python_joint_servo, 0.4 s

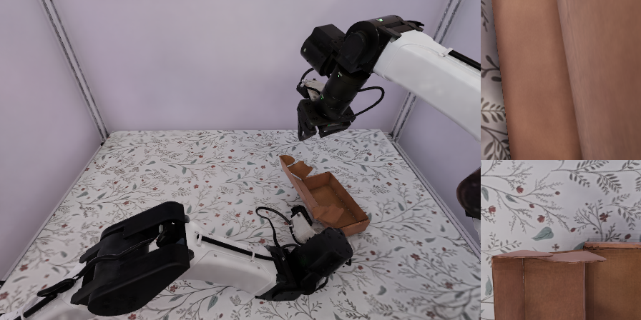R joints 34 123 136 -82 4 16, 398 -143 245, 35 14 -93, 30 -95 -4, 52. L joints -74 148 102 19 -32 -81, 262 -203 39, 72 -58 -38, 0 -54 84, 39. Camera -91 8 578, 77 2 -64, 2 -100 -2
right.servo_j([0.589, 2.145, 2.375, -1.430, 0.064, 0.280])
right.gripper.move(0.052)
left.servo_j([-1.296, 2.584, 1.780, 0.327, -0.566, -1.415])
left.gripper.move(0.039)

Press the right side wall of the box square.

right.servo_j([0.589, 2.145, 2.375, -1.431, 0.065, 0.280])
left.servo_j([-1.302, 2.540, 1.708, 0.471, -0.599, -1.375])
left.gripper.move(0.038)
